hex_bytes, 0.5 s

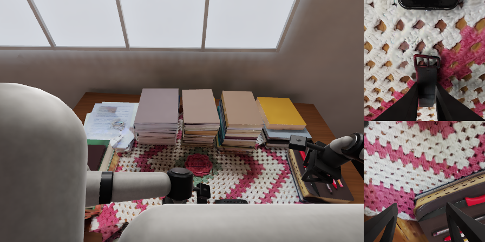R 399 521 281, -15 98 9, 49 0 87, 57. L -22 654 240, -8 100 1, -2 0 -100, 19. Base. Camera 672, 0 72 69, 100 0 0

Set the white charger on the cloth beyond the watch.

8008008008008008005968307E381B80B7FE80599A800800800
